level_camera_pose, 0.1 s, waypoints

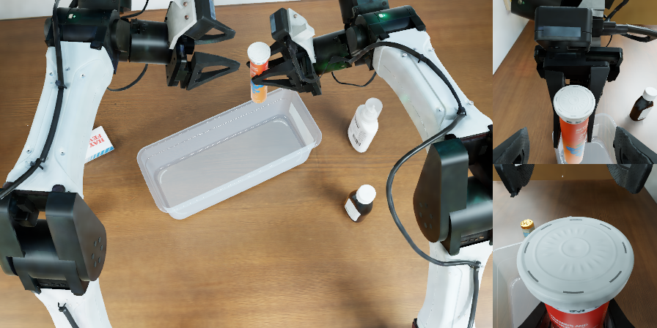R 11 667 420, -94 33 -8, -8 0 100, 30. L -32 601 415, 93 34 13, 14 -1 -99, 56. Camera 894, -1 93 37, 100 1 0
R503667355406533492492500600030 L492650354593534513514499401056

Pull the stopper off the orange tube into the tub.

R503667355406533493492499600016 L494653355590541515518497402055
